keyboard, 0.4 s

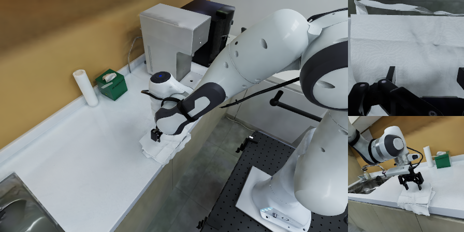R -46 691 446, 0 100 0, -58 0 -82, 84. Camera 738, 0 78 63, 100 0 0

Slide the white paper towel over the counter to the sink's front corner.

> d1 f16
